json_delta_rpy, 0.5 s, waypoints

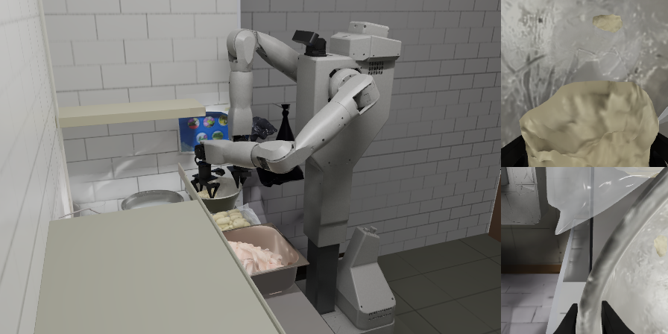R 402 -112 126, 0 -1 -100, 100 0 0, 17. L 567 -104 107, 0 1 -100, -43 90 1, 79. Camera 1023 1691 913, -33 -88 -34, -94 35 0

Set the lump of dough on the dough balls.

{"right": {"position": {"x": -2.5, "y": 0.2, "z": -1.0}, "rotation": {"roll": -0.2, "pitch": 0.4, "yaw": -0.1}, "grip": 0.09}, "left": {"position": {"x": 9.2, "y": 23.0, "z": 58.1}, "rotation": {"roll": -1.4, "pitch": 1.5, "yaw": 7.9}, "grip": 0.86}}
